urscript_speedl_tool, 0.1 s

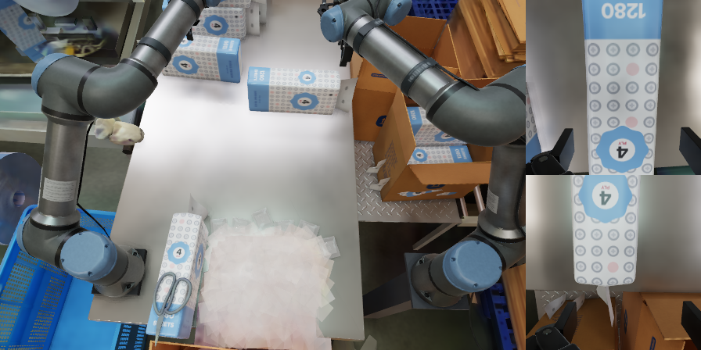R 250 862 860, 0 100 0, 4 0 100, 88. L -252 892 1012, 0 100 0, -13 0 -99, 88. Camera 1415, -1 90 44, 100 1 0

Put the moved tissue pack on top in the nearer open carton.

speedl(in_tool([0.613, -0.080, 0.128, -0.02, 0.01, 0.06]), a=5) # right
rq_move(0) # right
speedl(in_tool([0.000, 0.000, 0.000, 0.00, 0.00, 0.00]), a=5) # left
rq_move(0) # left
